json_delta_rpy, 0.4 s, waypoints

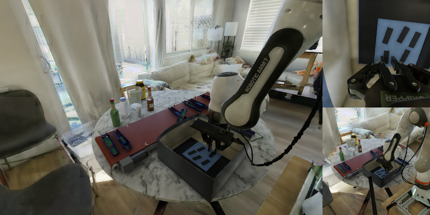R 376 41 32, 1 0 -100, 99 14 0, 25. Camera 118 510 510, 71 -53 -46, -60 -80 -3

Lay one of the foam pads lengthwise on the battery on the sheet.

{"arm": {"position": {"x": -0.3, "y": -0.9, "z": -17.1}, "rotation": {"roll": 0.0, "pitch": 0.1, "yaw": 0.0}}}
